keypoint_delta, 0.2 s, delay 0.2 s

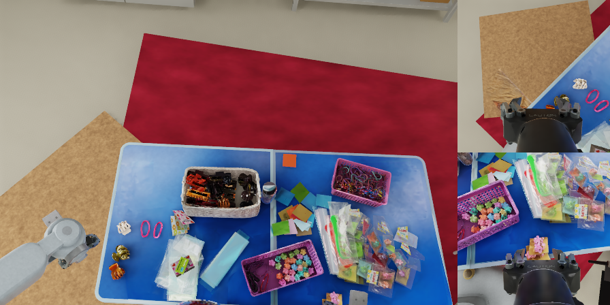R 377 1373 133, 6 94 34, 99 0 -17, 65. L -423 1267 266, -16 98 7, 74 7 67, 80. Camera 1434, 2 90 44, 100 -2 0

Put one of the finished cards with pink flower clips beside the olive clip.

R504527509495501500504501502 L500500500503500503497500497
